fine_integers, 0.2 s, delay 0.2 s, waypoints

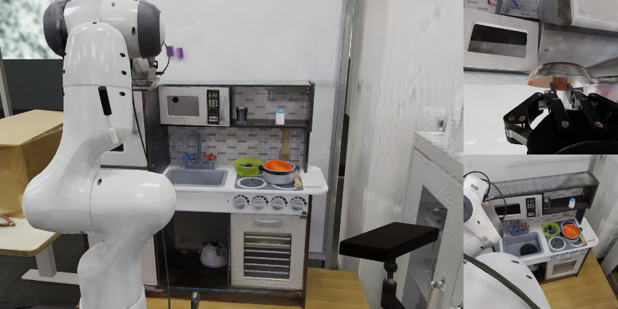R 799 151 405, 83 10 -55, -11 99 0, 24. Camera -571 -264 537, 95 6 -30, 6 -100 0
79859,15145,40468,-1234,21518,661,2390

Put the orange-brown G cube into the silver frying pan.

79859,15145,40668,-1246,21432,684,4233
